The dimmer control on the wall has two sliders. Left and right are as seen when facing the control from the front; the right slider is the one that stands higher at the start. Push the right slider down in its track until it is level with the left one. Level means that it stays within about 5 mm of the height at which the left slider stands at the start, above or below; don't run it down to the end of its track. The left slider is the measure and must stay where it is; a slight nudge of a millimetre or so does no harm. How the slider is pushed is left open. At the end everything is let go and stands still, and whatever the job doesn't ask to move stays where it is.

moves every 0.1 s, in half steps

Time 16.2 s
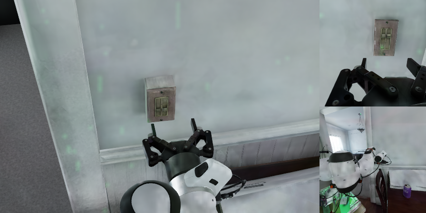C545 R507680418483501599401501483088e506678247

R501494498495502502500
R503498497
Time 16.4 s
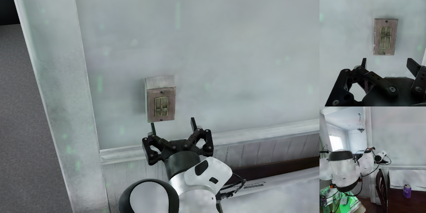C545 R507679418483502599401500483088e506677247

hold
R503502499
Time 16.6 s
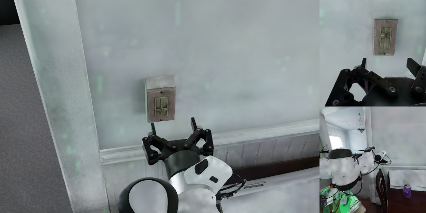C545 R507679417483504599401500483088e506675247

hold
hold
